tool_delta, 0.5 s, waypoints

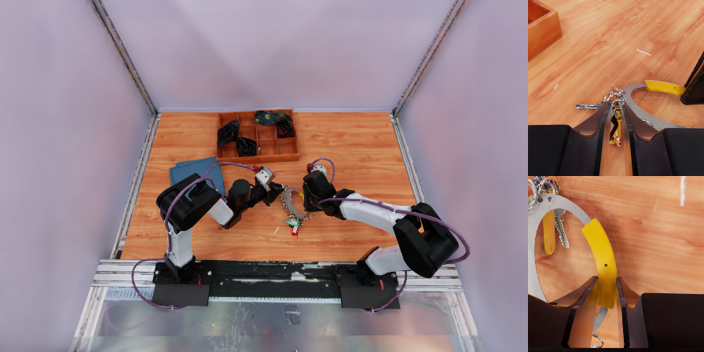R 152 908 416, -18 81 56, 98 12 15, 18. L 49 872 464, 82 14 56, 57 -13 -81, 12. Camera 944, -1 86 51, 100 1 0

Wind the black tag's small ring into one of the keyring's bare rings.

R499500500500500499482 L495497498502498499498
